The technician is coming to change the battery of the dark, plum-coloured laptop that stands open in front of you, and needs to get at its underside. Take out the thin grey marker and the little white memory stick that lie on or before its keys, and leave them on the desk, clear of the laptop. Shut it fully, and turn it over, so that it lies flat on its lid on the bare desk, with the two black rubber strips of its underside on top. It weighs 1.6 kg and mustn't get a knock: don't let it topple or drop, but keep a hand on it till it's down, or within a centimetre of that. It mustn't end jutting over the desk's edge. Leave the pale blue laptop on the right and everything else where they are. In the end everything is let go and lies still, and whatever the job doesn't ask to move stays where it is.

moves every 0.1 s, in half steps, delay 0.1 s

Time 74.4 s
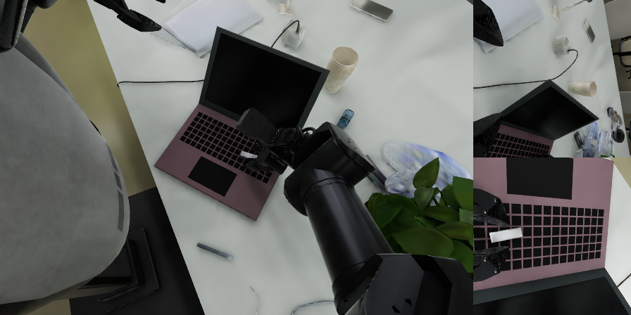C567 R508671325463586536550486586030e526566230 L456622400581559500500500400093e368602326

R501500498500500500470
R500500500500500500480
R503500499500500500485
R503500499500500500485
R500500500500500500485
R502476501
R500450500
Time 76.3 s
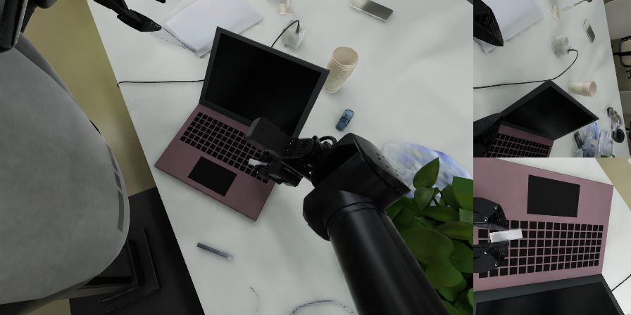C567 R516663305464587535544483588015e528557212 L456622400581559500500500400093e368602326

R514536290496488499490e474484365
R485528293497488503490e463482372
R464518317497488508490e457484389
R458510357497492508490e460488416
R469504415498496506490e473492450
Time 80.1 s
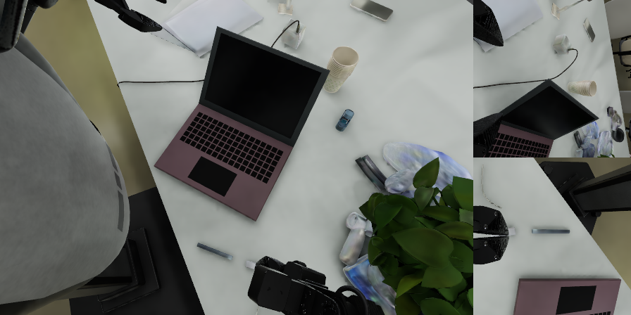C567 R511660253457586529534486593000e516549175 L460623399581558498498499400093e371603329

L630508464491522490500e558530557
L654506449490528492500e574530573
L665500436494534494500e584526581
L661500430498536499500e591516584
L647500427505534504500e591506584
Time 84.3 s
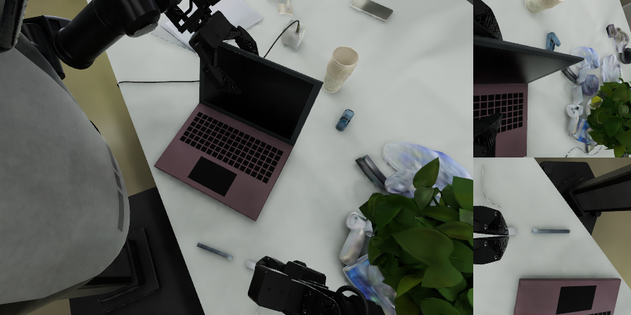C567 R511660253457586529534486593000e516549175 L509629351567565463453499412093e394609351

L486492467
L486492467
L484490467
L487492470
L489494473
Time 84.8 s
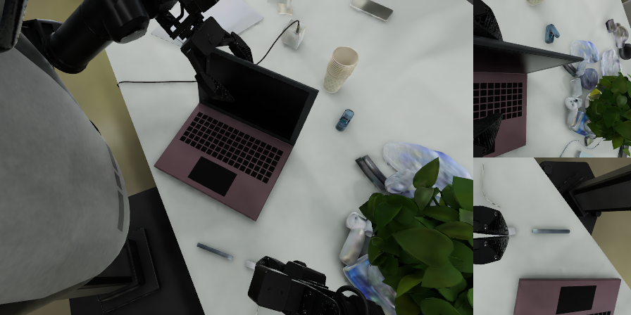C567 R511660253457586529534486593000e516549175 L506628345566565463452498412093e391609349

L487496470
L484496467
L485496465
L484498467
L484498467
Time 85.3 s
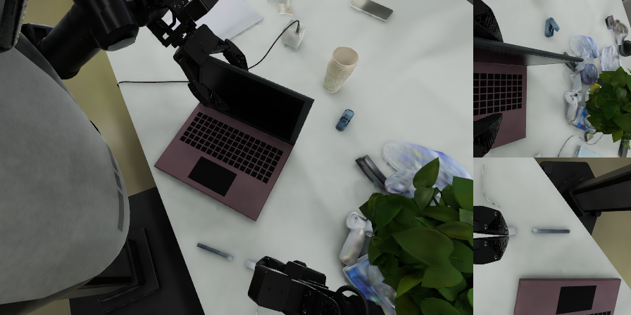C567 R511660253457586529534486593000e516549175 L503627339567565463452499412093e387609346

L488498474
L488500474
L487502472
L484504467
L484504467
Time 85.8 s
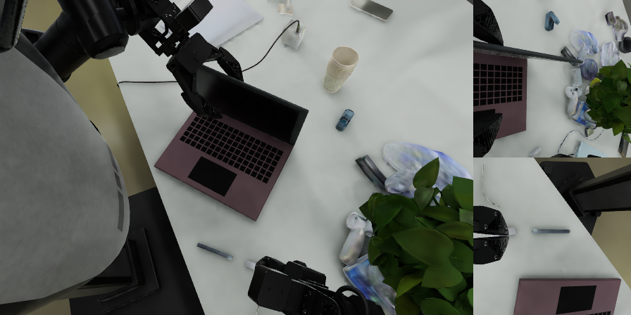C567 R511660253457586529534486593000e516549175 L500628334567565463452499412093e383608343

L482506466
L484506469
L486506469
L486508469e484496473
L484510469e480496472
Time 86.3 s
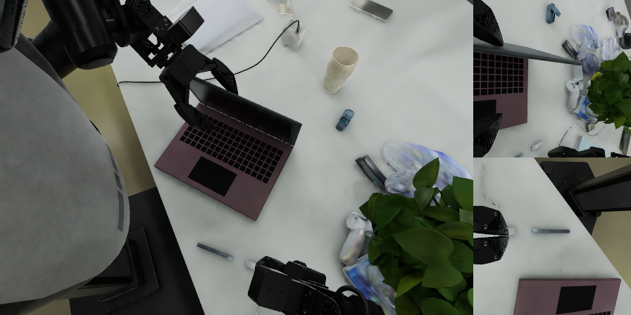C567 R511660253457586529534486593000e516549175 L497629328567565464452500412093e378607338

L482512466
L484512469
L485512471
L484514473
L484516473
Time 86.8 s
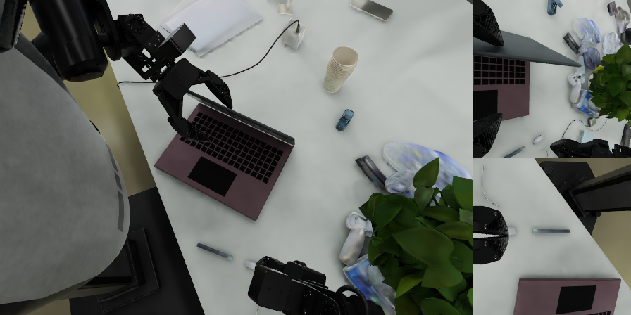C567 R511660253457586529534486593000e516549175 L493632322567564463452500412093e373604333

L484516473
L484518473
L484518473
L483518475499500504500
L485520478
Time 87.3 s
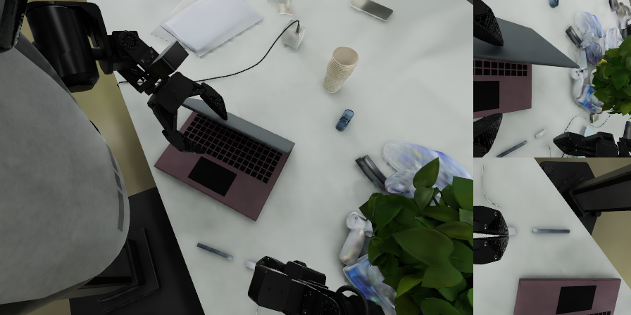C567 R511660253457586529534486593000e516549175 L490636316567565463452499412093e367601329

L487520478
L485524478
L485524478e478482501
L485526478e480484503
L485522482
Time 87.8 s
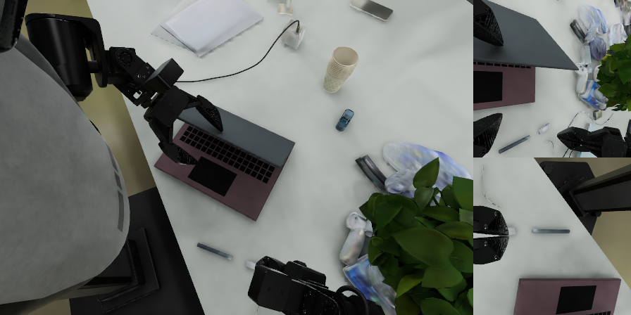C567 R511660253457586529534486593000e516549175 L488641312567565463452499412093e363598327

L485524482
L487526483
L485528482
L487528483
L487530483e488488509
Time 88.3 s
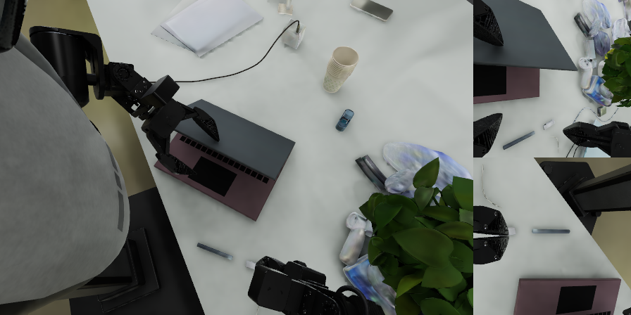C567 R511660253457586529534486593000e516549175 L486646308567565463452499412093e360595326

L488526485e491490514
L488526487501500503500
L488528487
L488530487
L490530488
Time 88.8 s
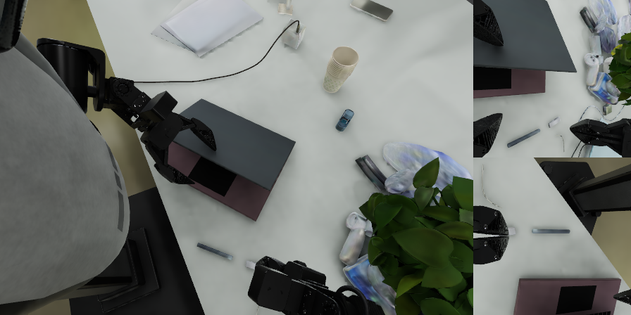C567 R511660253457586529534486593000e516549175 L484652305566565463452499412093e358593327

L490530488e496494511
L491526490e496496516
L491526490
L493528491
L493532491
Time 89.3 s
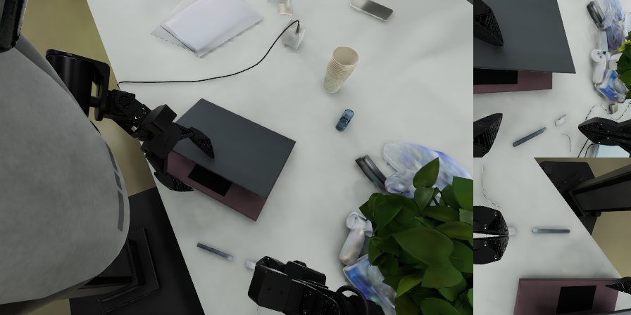C567 R511660253457586529534486593000e516549175 L482659303566565463452499412093e358593328

L494532494
L494528494502498501500
L496524494e502500513
L496514494e502500518
L497514497
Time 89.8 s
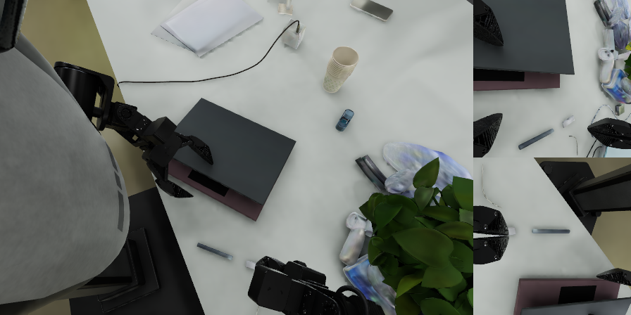C567 R511660253457586529534486593000e516549175 L481665301566566464453500412093e358593328

L499516497
L499520497
L499518497
L498516499
L498514499
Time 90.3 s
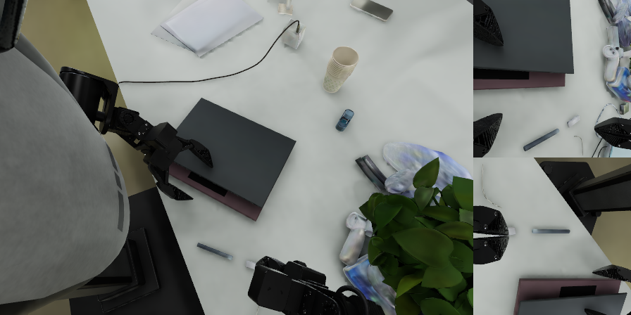C567 R511660253457586529534486593000e516549175 L481669301566566464453500412093e359593329

L498512499
L500508500
L500508500
L500508500e502502511
L500508500e504502512
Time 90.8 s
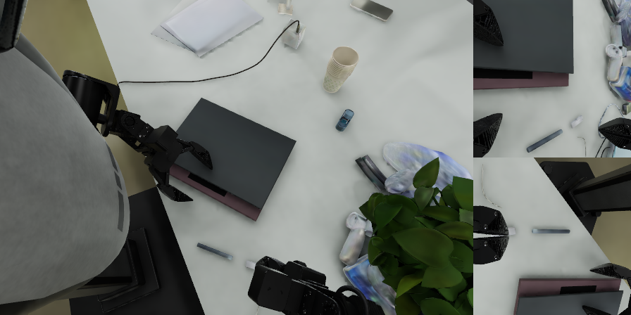C567 R511660253457586529534486593000e516549175 L481671301566566464453499412093e359594330

L500508500
L500510500
L500510500
L498508499
L496510501
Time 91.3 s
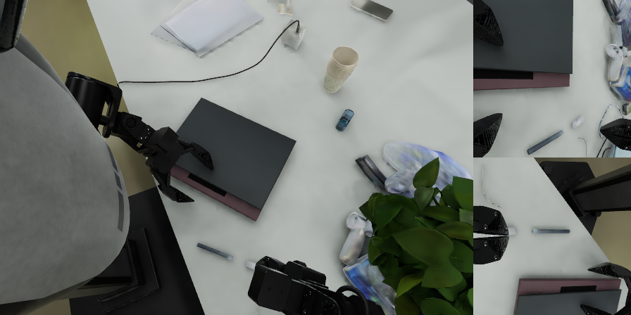C567 R511660253457586529534486593000e516549175 L481672301567565464453500412093e360594331

L493514502
L493516502
L490520503
L489522502
L488522504502500507500
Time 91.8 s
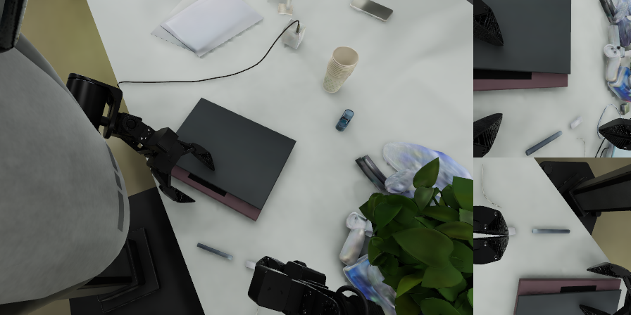C567 R511660253457586529534486593000e516549175 L482672300568564464453501412093e360595331

L486520503502500507500
L486520503500498506500
L486520503500498506500
L486520503500498506500
L486520503502500507500
L486520503502500507500
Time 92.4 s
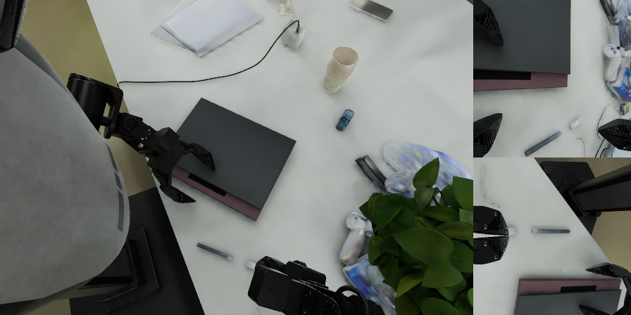C567 R511660253457586529534486593000e516549175 L482672300568564464453500412093e360595331

L486520503500498506500
L486520503
L486520503
L490496503
L495472502
L490458505501500503460
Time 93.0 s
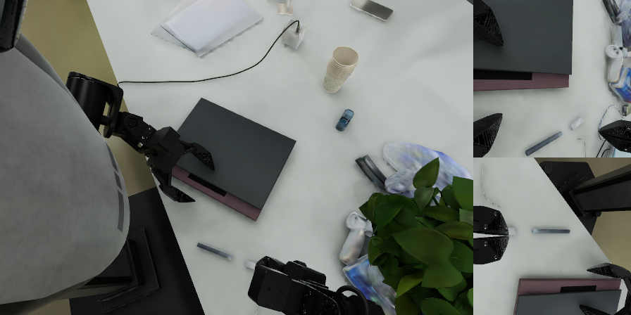C567 R511660253457586529534486593000e516549175 L481671301565567465453499412093e359593331

L489450507501502498460
L467454522499496496460
L454450532498488493460
L455476531499488496460
L468494525499490496460
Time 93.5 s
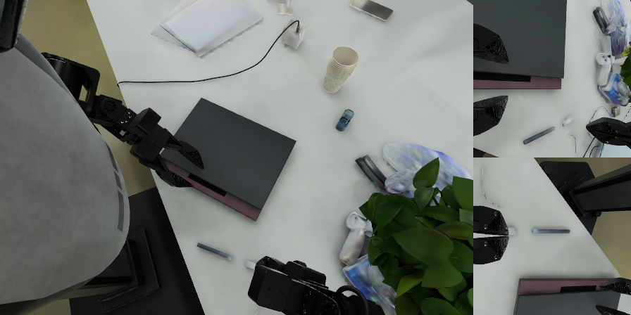C567 R511660253457586529534486593000e516549175 L474660305570563467458500409034e351584330

L471504521499490496466
L472506520499488497480
L472506520499488497494
L474504520499490496500
L481506512
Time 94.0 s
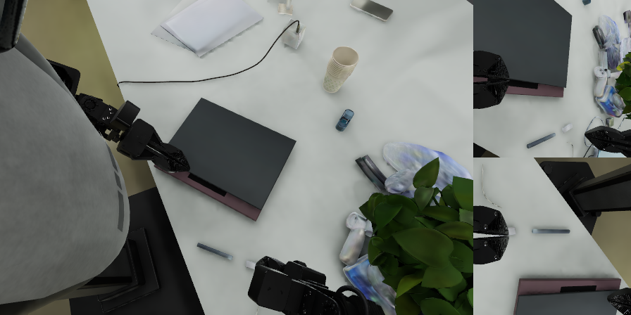C567 R511660253457586529534486593000e516549175 L468660310576559474466502406000e345575328

L483506513499494497500
L481502519498490495500
L471508521499490497500
L474506520499490496500
L475504521499488496500
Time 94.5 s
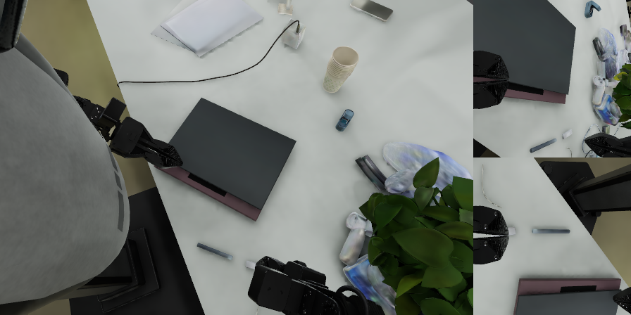C567 R511660253457586529534486593000e516549175 L464660314580555478473502404000e343571327

L472506520499488497500
L481504512499494497500e495488509
L483506513499494497500e496490511
L479502516499492496500
L474506518499490496500
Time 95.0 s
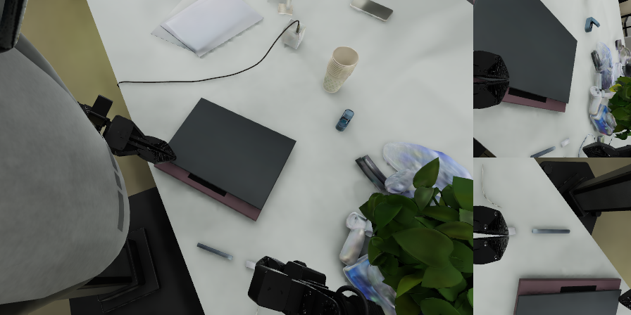C567 R511660253457586529534486593000e516549175 L459660318584552484480502402000e342567326

L474506520499490496500
L474506520499490496500
L474506520499488496500
L483504513499492497500e499494510
L483504513499494497500e499496515
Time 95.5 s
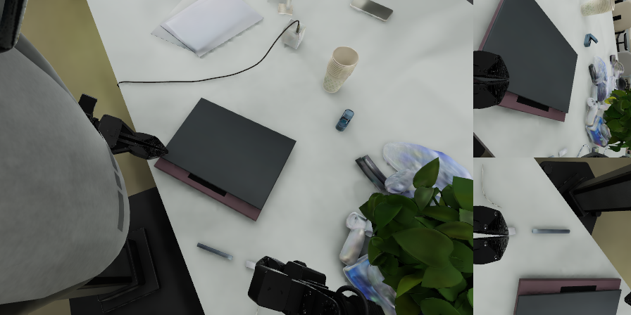C567 R511660253457586529534486593000e516549175 L453661323587548492489502401000e341566324

L480502514498494495500
L472506518497490497500
L474506518499490497500
L477506517499490496500
L479504518499490496500
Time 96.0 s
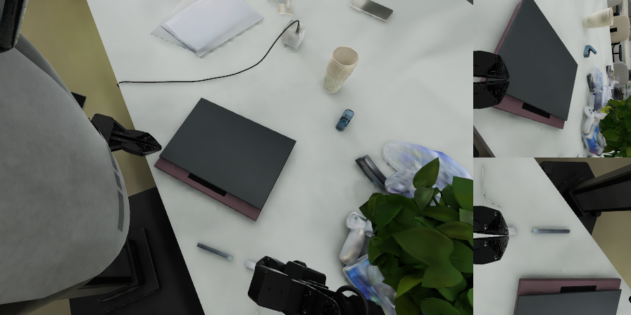C567 R511660253457586529534486593000e516549175 L448662326590544497496501400000e341566325

L485504514501492498500e501502509
L490508511e501506515
L490512505499498497500
L491512507
L492512506
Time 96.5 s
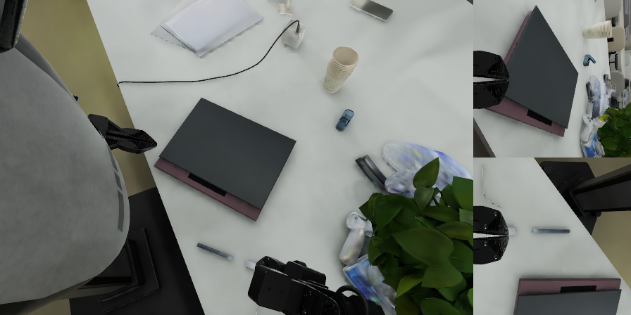C567 R511660253457586529534486593000e516549175 L445664329591542501500501400000e342567326

L494510506499498497500
L494510506
L494510504500496500500
L497506503
L497504503e502506511
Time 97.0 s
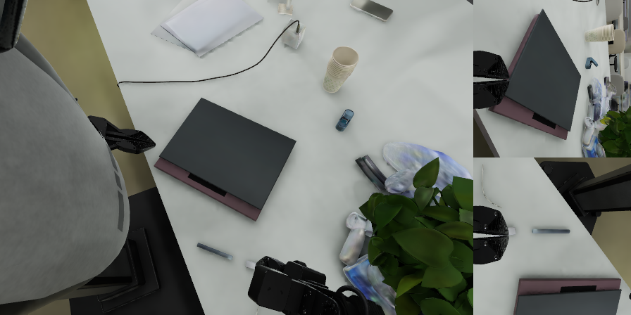C567 R511660253457586529534486593000e516549175 L443666330591541502502500400000e342569326

L496504505e503506514
L497504501
L499504502
L499506502
L499506502
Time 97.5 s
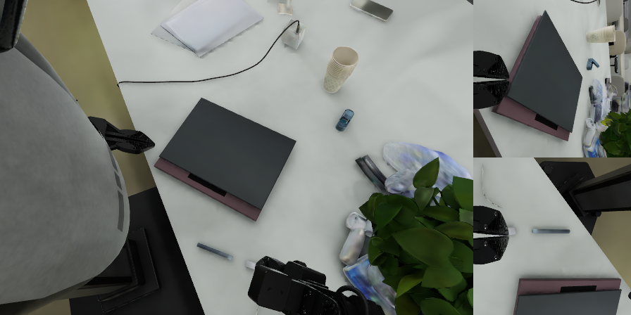C567 R511660253457586529534486593000e516549175 L443668331591541502502501400000e343570327

L499508502
L499506502
L497506501
L497508501
L499508502
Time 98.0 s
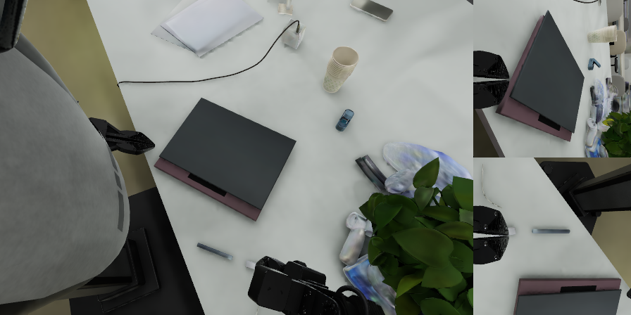C567 R511660253457586529534486593000e516549175 L442670331591541502502501400000e344571327

hold
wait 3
R501500503e501502503
R508504513499502502500e504510508
R516508531501506503500e507524515
R519512547504510506500e509536522
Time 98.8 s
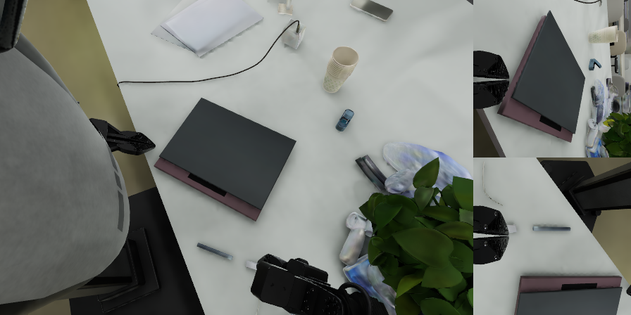C567 R513660256457585530536486592000e517552177 L442670331591541502502500400000e344572327

R519514560505514510500e507548528
R519516571506518513500e504560531
R518516579509522516500e496570530
R517518578512526519500e487576529
R515518576513530524500e480580527
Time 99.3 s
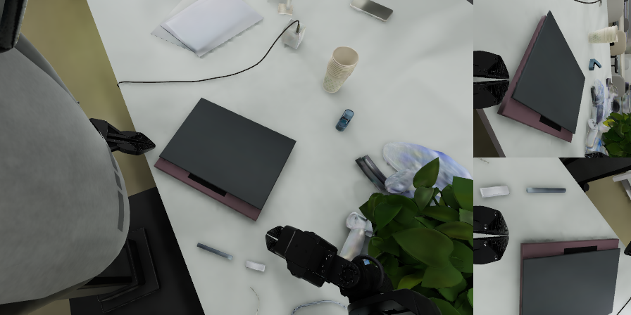C567 R519663274454577544553485583000e516566183 L442670331591541502502500400000e344572327

R514518567511534527500e470580523
R515520554511536527500e464576519
R512522536511536527500e459570513
R511522523509534529500e459562509
R509524510506530525500e461550507
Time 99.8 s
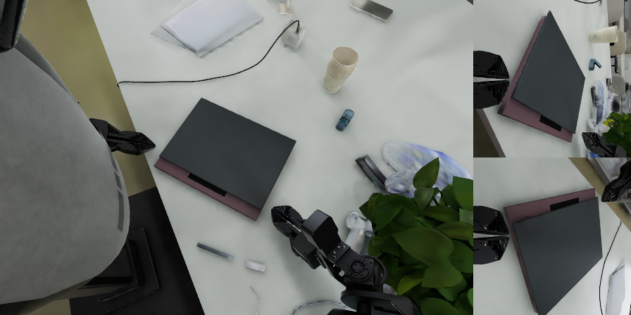C567 R523667287453560565578494562000e509583187 L442670331591541502502500400000e344572327

R507520505506522519500e469536504
R503514499502514511500e480522501
R500506500501506504500e490508499
hold
hold
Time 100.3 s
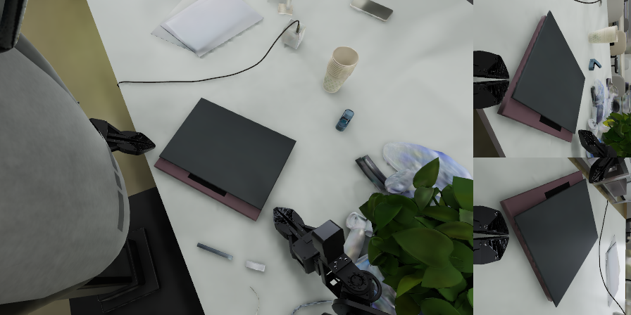C567 R524670287456555571585500553000e504589188 L442670331591541502502500400000e344572326

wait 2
R495504502 L503504497
R492508504 L506508496
R492512504 L508510494
R493512502 L508510496
R496510501 L505508498
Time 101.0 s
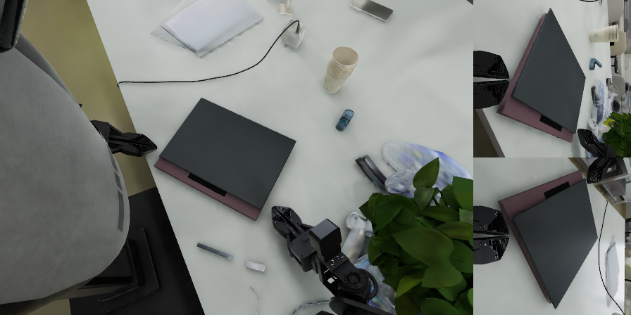C567 R523671288456554571585500553000e504590189 L444672330591541502503500400000e345574326

R496508501 L503508497
R496510501 L503508497
R494510500 L503508497
R496510501 L503508499e504510512
R496508501 L503508497e506510513
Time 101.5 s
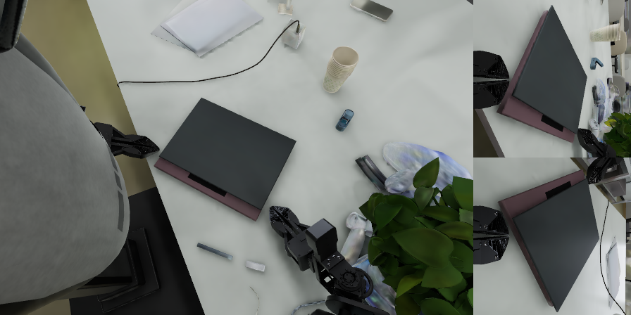C567 R522673289456554571585500553000e503591190 L444673330591541503503500400000e346576326

R496508501 L503506497
R496510501 L503508499
R496510501 L502508501
R498510499 L503508499
R498510499 L501506498
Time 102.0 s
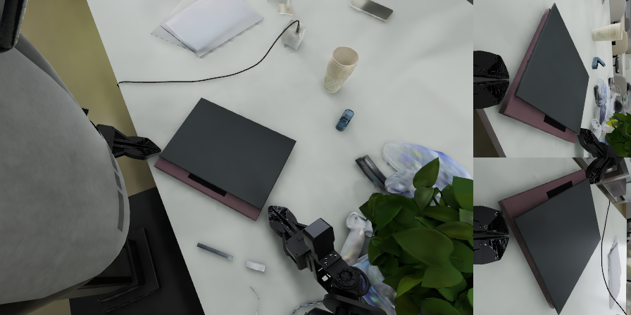C567 R521675289456554571585500553000e503592191 L445675330591541503503500400000e347577327

R498510499 L501506498
R496510499 L501508498
R496508499 L501508498
R498506499 L499508497
R498504499 L498508499
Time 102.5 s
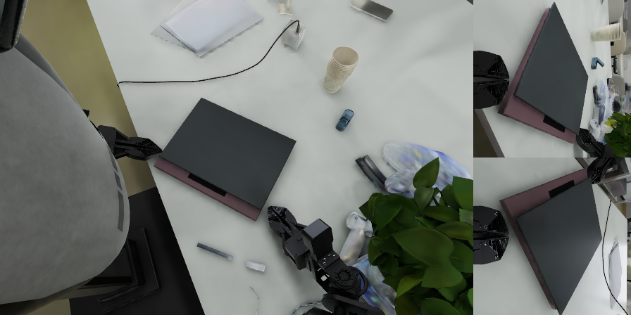C567 R521676289456554572585500553000e503592192 L446675330592540503503500400000e347578327

R496504499 L496508499
R496506499 L496508499
R499506497 L496508499
R499504497 L496508499
R499504497 L496508499
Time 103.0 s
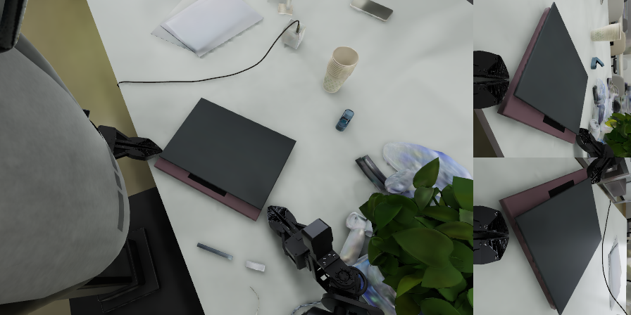C567 R521676289456554572585500553000e503592192 L446675329592540503503500400000e347578327

R499504497 L496508499
R494500500 L499502497
R491496501 L504496495
R489496502 L505496493
R493498502 L506498496
hold
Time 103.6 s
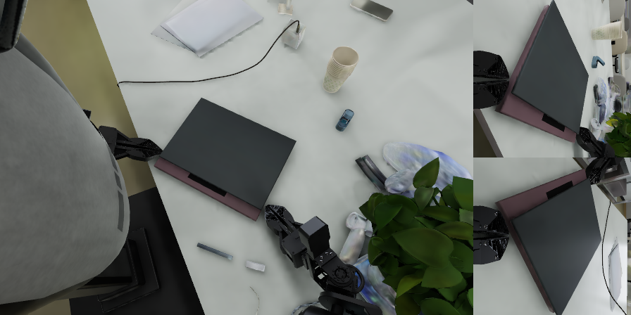C567 R519675290456554571585500553000e503592191 L447675329591541502503500400000e347578326

R496500499 L503498497
R496500499 L506498496
R496498501 L506498496
R496498501 L508498494e503504510
R496498501 L506498494e503504510
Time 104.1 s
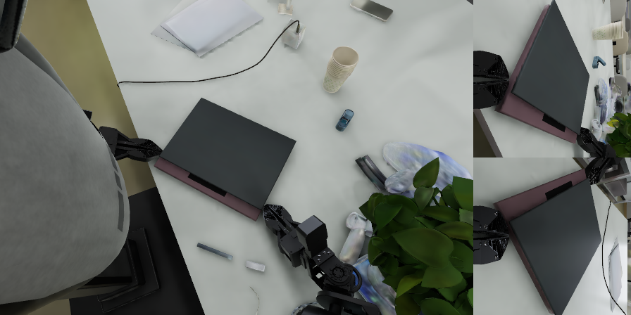C567 R519676290456555571585500552000e502592190 L447675329591542503504501400000e347578326

R496498501 L506498494
L506498496
L506498496
L506498494
L506498494
L506498496
L506498496
R492498504 L508494494499502496500
R487498506502498501500 L511492493
R485496507 L513492492
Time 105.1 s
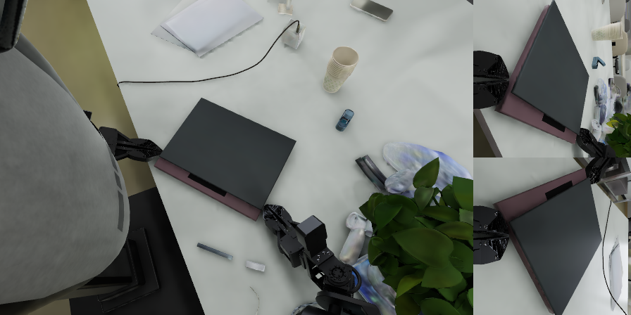C567 R518675290457555571585500552000e502592190 L447675328591541503503500400000e347578327

R481496510503496503500 L513490492499502496500
R479496512503496503500 L513488492499502496500
R478494513505494504500 L516486491498504493500
R476492515505494504500 L519484490498504493500
R475490517505494504500 L520482490500504494500
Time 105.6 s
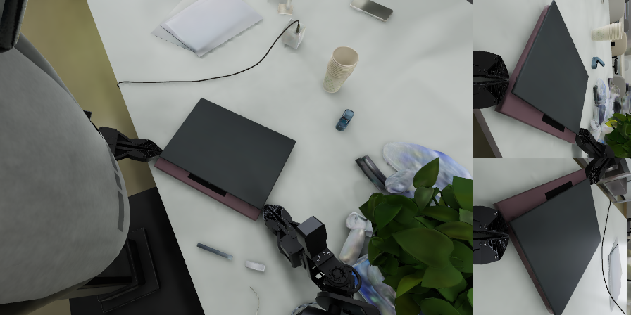C567 R518675290456554572585500552000e502592190 L447675328591541503503500400000e347578327

R472486518506494502500 L521478488500502494500
R471482517505494504500 L524472487500504494500
R468478518505494504500 L524468487499504491500
R469476521507494505500 L526464488499504491500
R471476521507494505500 L526462486499504491500
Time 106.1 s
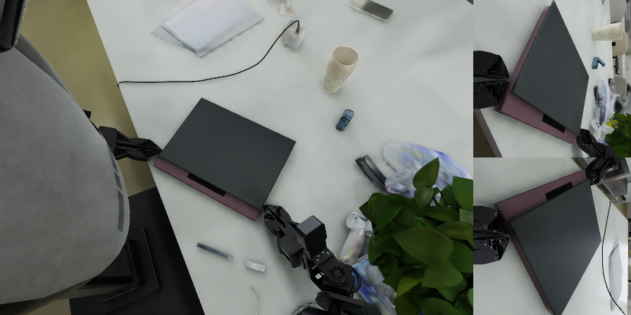C567 R518675290456555571585500552000e502591189 L447675329591541503504500400000e347577328

R468474523507492505500 L526464486499504491500
R468478523508492503500 L526466486500504489500
R471480521508494503500 L527470484500506489500
R471482521508494503500 L527470484500506489500
R471484521507494505500 L527472484499504491500
